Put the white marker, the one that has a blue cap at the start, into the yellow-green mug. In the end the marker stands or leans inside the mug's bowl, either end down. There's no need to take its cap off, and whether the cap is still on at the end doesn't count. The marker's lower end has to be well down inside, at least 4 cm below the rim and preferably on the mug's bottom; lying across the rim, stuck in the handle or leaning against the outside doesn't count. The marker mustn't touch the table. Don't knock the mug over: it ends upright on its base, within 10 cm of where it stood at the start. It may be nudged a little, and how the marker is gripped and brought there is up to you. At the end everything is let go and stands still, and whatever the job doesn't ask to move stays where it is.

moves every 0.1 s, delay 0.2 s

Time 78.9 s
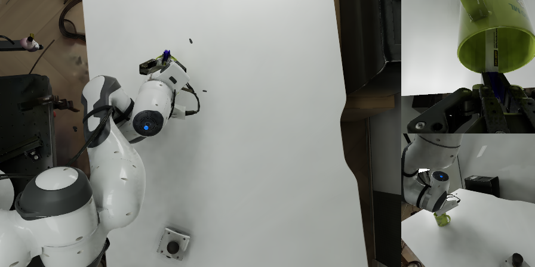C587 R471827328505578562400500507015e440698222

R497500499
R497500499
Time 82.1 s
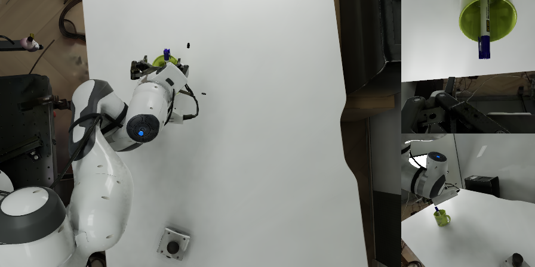C587 R470809323504579562400499507088e435682215

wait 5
R502500501
R502500501
R502500500
R502500500
R502500500
hold
hold
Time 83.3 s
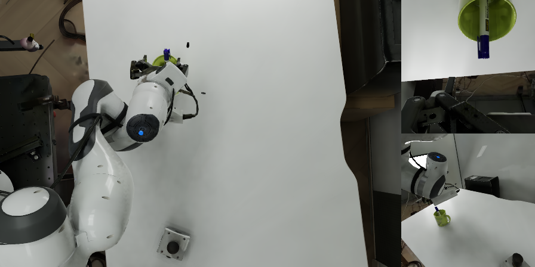C587 R470809323504579562400500507088e435683215

hold
hold
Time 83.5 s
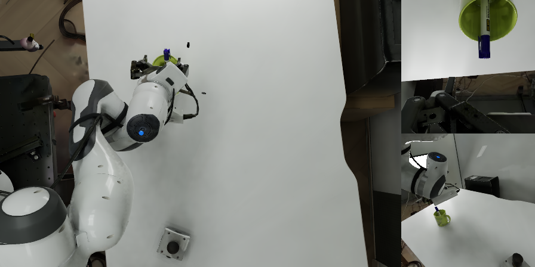C587 R471809323504578562400500507088e435683215

hold
hold
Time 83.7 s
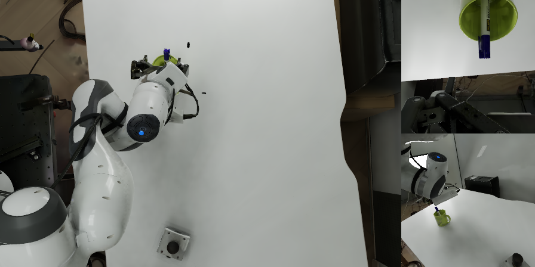C587 R471809323504578562400500507088e435683215

hold
hold
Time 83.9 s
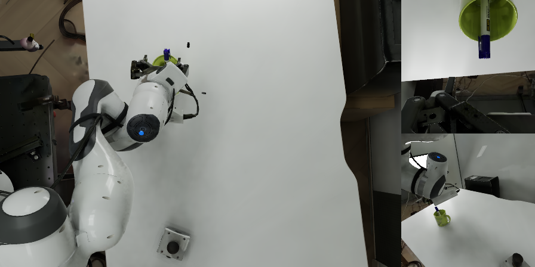C587 R471809323504578562400500507088e435683215

done
